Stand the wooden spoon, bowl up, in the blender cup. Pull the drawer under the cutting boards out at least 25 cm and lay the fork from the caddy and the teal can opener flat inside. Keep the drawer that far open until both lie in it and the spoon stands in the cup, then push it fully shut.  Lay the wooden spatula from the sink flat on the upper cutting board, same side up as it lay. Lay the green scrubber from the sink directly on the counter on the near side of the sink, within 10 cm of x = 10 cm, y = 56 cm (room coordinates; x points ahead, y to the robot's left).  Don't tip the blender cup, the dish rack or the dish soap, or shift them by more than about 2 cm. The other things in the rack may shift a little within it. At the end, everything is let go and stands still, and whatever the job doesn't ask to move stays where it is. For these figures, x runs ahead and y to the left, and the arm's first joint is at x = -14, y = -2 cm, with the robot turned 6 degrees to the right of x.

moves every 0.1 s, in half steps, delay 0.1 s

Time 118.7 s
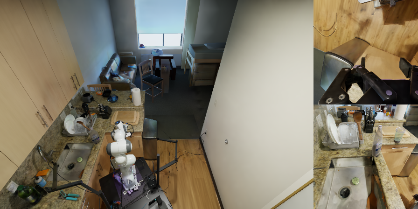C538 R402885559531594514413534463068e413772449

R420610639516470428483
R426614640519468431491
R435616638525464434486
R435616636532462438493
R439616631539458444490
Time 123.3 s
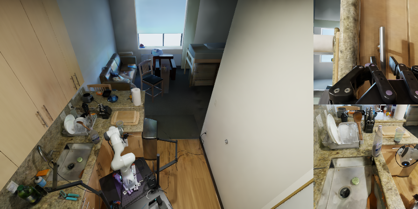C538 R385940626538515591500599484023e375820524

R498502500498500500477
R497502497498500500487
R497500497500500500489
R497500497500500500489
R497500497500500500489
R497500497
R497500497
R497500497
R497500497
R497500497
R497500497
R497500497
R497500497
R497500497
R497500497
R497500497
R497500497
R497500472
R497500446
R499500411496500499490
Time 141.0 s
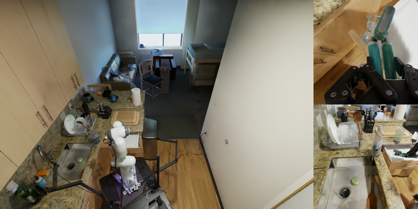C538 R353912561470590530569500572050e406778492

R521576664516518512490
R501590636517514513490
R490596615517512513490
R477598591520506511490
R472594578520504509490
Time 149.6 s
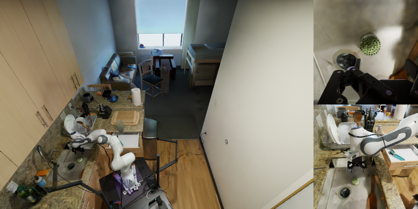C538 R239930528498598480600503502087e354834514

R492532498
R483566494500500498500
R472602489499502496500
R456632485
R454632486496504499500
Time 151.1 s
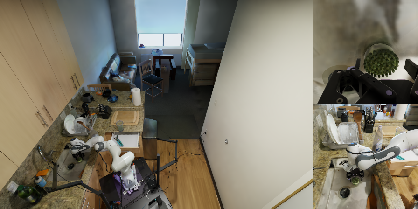C538 R235955524501598480600499502087e344854505

R493520504
R493518502500502502460
R496514501500502502460
R496506501500502502460
R496500501500500502460
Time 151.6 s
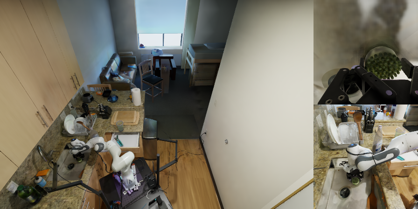C538 R234958525501598479600499501065e344857504

R496496501500500502460
R498498500500500502460
R498498500500500500460
R499498498500500500460e497494497
hold
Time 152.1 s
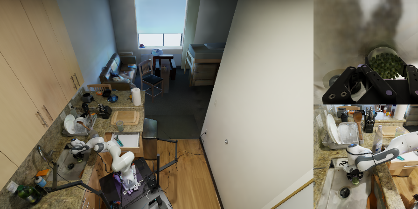C538 R234958525500598480600500501057e343857504

hold
hold
R499496498
R499496498
R499496498
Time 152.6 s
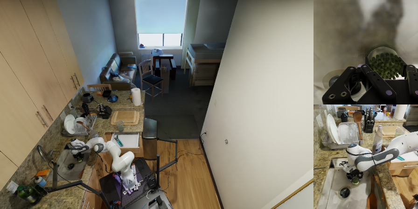C538 R234958525500598480600500501057e343857503

R500496498
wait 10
R504500499
R504500499
hold
hold
hold
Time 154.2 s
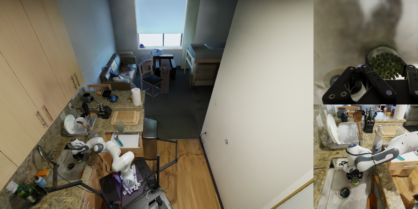C538 R233958525500598480600500501057e343856503

hold
hold
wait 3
R500466498
R500430498
R507386481500504500490
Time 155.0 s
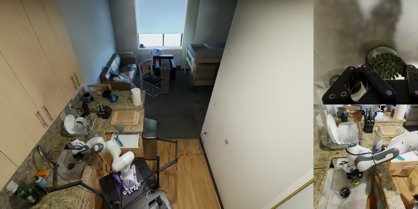C538 R233956525500598480600500501057e344852505

R514352462498506500490
R533352417499514498490
R552366381499518496490
R568388352501522494490
R573404339501524496490e568332498
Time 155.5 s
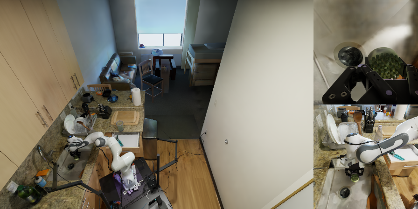C538 R236931512500598479600499495057e350832508

R576414335502528499490e566340481
R575414337502530500490
R575418339503536503490
R573422339503538503490
R572438336503542505490
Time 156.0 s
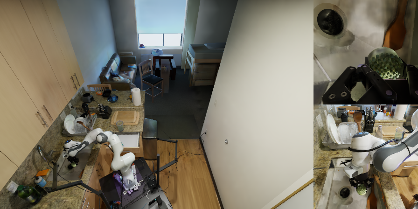C538 R249919482499597477597496477057e360809505

R569452332502546507490
R565466331501548511490
R563472328501548511490
R557480335503548513490e526416395
R551484337503546513490e516426385
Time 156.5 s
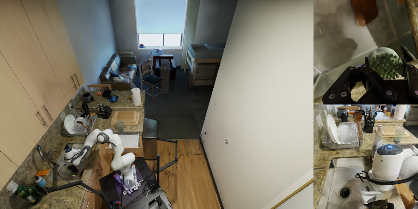C538 R264917451493597477587495451057e366794494

R532486364505538514490
R517486391505528512490
R498482425505520512490
R491484438501514511490
R484486447500508510490
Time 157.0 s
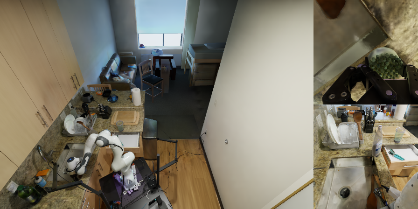C538 R273919434488598482576498436057e367786482

R481486450498504510490
R481486454498502510490
R481484454496500507490
R480484456496498507490
R480484456496498507490
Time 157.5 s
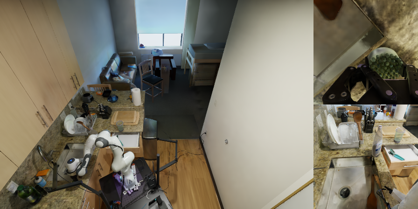C538 R274919433487598483574498433057e367785479

R478484455496498507490
R478484455496498507490
R479484460496496507526
R481486468499498506526
R483490487499498504526
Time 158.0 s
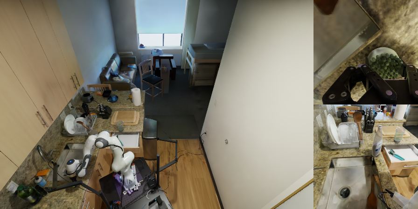C538 R273918427485597482575499434064e366785478

R483492504499500504519
R486496513500500502510
R493500513
R498502510
R501504504
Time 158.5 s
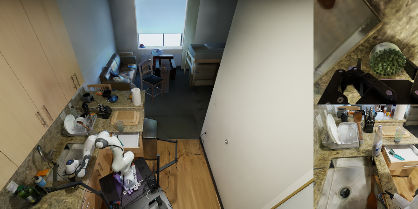C538 R271917428483597481574500433083e366785477

R502504500
R502504499
hold
hold
hold
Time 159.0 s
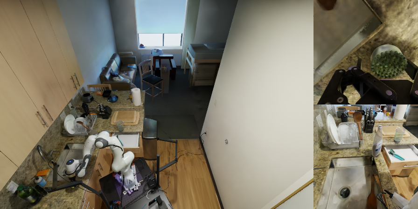C538 R271918428484597481575500434083e366786478

hold
hold
hold
hold
hold
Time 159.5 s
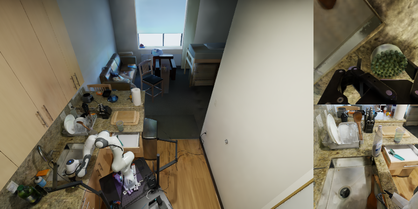C538 R271917428483597481575500434083e367785478

hold
R508466500
R514430501500504500500
R518418546502526499500
R522418594506546500500
R525450638513566499494
R530480662515578498494
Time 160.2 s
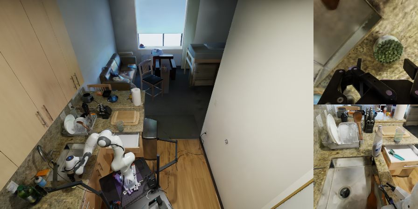C538 R269905435480596481565498424081e374781478

R527500665515588498491
R520506660513592499495
R508506648512594503492
R503506639512594503500
R496506625511594505493
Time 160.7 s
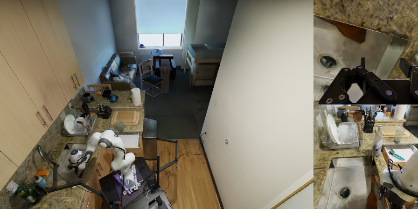C538 R272908465479598499517503402068e380777473

R490506613511592505500
R483506601509592504492
R479510592509592504500
R475518576508592502494
R471524565508592500500
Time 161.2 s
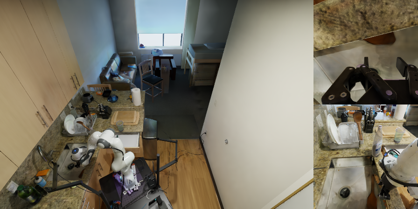C538 R271910485481597516463509407059e376779474

R466532547506592500495
R461536534509592498500
R458544520511592499500
R457550514513592499500
R460558513516590502500
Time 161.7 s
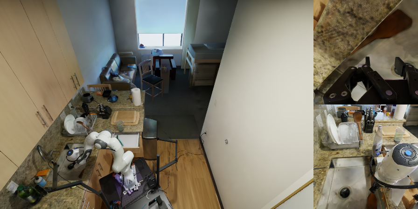C538 R267916491496596527420513441054e366786476

R465562518520590503500
R473570524524588504496
R478574530528588505500
R485578535532586506500
R490582539535584507500
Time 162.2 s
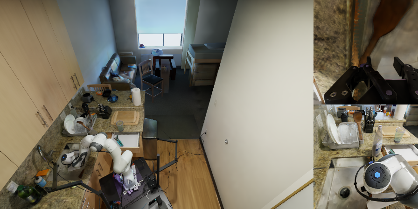C538 R265928495513592537402517492050e352797475

R496586542541582508500e419592459
R501588546545580509500e422600456
R501576539541566508500
R499560529533554506500
R494534517523534506500
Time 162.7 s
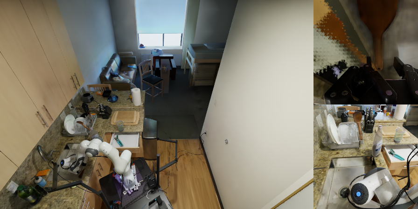C538 R267944502529583547408510538050e341810472

R492512508513522505500
R491498502509512504500
R494490499505508503500
R497490495506506501500
R500492494504506501500
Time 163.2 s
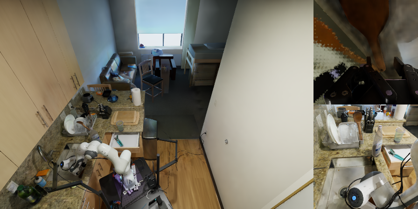C538 R266946504531582549411506545050e338816470

R500494492504506501500
R500498492
R501498496
hold
hold
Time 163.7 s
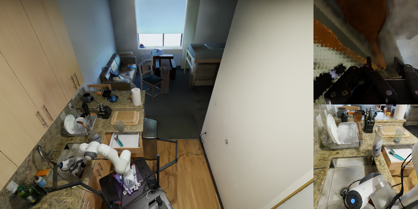C538 R266945503531581550412505547050e338816468

hold
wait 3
R511522497500502498500
R520544495501504496500
R524558494
R522564495502504499500
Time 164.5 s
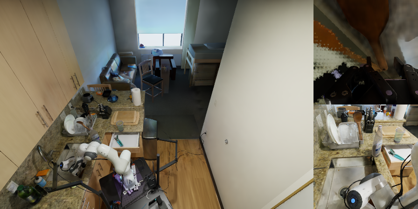C538 R268949503533580550413506549050e337817469

R511554497
R499542498
R490532500
R485524502
R485518502
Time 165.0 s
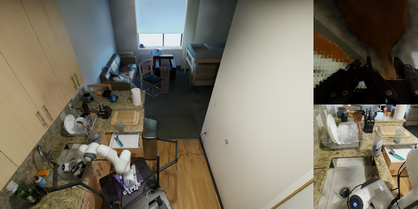C538 R271956502536579549414508551050e335821469

R485512502
R485510502
R487508503
R487508503
R489506501
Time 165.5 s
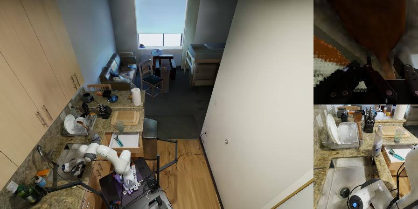C538 R270957502535580549414507551050e335822469

R493504502
R495502503
R497502503
hold
hold
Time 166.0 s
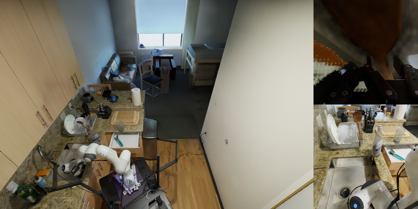C538 R269957502534580550413505550050e335823468

hold
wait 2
R496502507499498506500
R490504514497494514500
R483504512485486517492
R482504506473480518492
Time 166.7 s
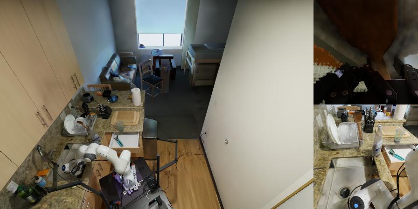C538 R266958504528581551412501547048e335822469

R484502500463474518488
R484504496457470516494
R500500500500500500500
R500500500500500500505
R509500496500500500505
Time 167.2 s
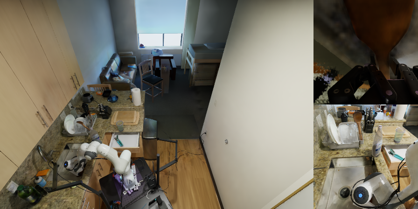C538 R263958506521586547409499542037e336820472

R509500498
R511498499
R511498499
R509496498498494500500
R507492498498486500500
R507494498497480497491
R509494496497474497491
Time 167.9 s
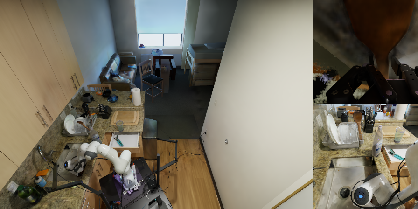C538 R262958506519586548408498539039e337820472

R512496495495480497494
R514496495495486497500
R516496496495492497468
R516496496497494497468
R516496496497496497469
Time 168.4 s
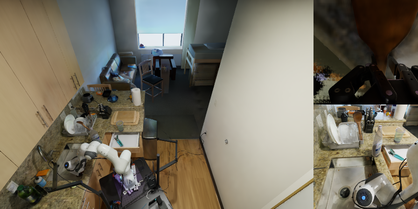C538 R262957506516586549405499532025e337819472

R515496498497496497476
R515496498497496497477
R513496497497498497477
R513496497
R511496499
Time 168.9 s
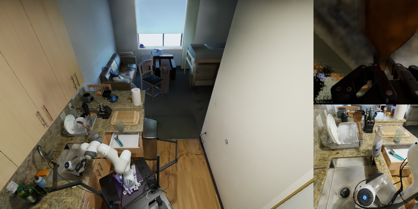C538 R263958506515586548405500530024e337818472

R507496498
R504496499
R500496498
R497496497
R497496497
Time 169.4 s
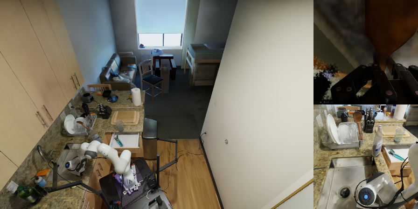C538 R264957506516586548405501530024e338817472

R495496497
R495496497
R497496497
R497498497
hold
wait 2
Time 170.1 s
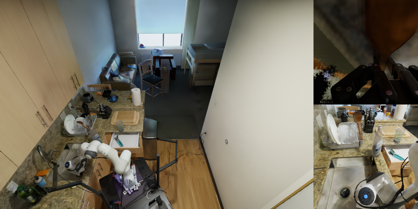C538 R264957505516587547405501531024e338816472

hold
R483468502
R469436501
R455390505502498499490
R448356510502496499490
R458332527501490496490
R473322543501484494490
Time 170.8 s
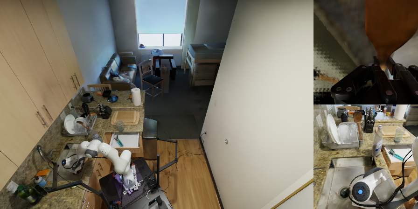C538 R256940506514587548404500528024e342810472

R492320558501478494490
R504324567500476492490
R516330570500476492490
R524332570498476491490
R532336572498476493490
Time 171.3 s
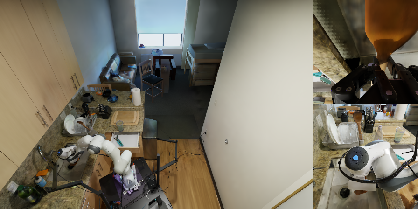C538 R252906519509587549401503513024e353796474

R536338573495476495490
R544342579495476495490
R548346582495478495490
R554352588493478494490
R558358591493480496490
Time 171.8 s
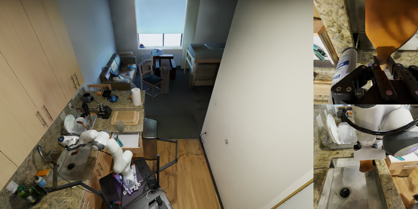C538 R257875536503588547400505498024e366785476

R562364598490480498490
R565368603490482498490
R573380613490480498490
R575390620491478496490
R583410630491472496490
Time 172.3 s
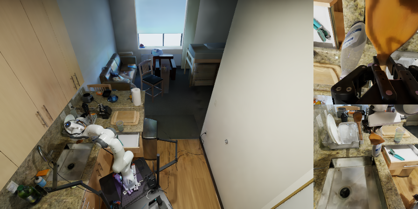C538 R270849556497591541401505484024e378779477

R589424638493468494490
R596446645496462493490
R597460650496458493490
R598478652499452496490
R598490654501450496490
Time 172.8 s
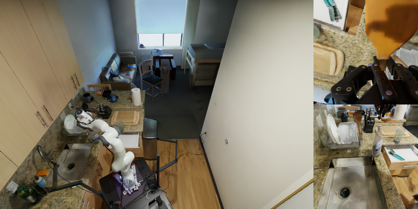C538 R289838582492593535409507460024e385777481

R600506655503448495490
R600518655503446495490
R595534656505444495490
R594544659507442496490
R594554661508442494490
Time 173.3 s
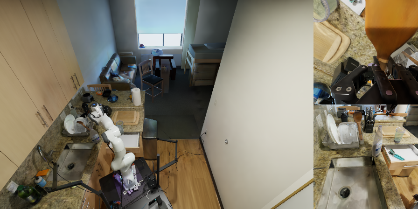C538 R311840607483594531429510430024e390779489

R594558661510444494490
R592564661509444496490
R590568658511446499490
R589578656510446500490
R587584656512448501490
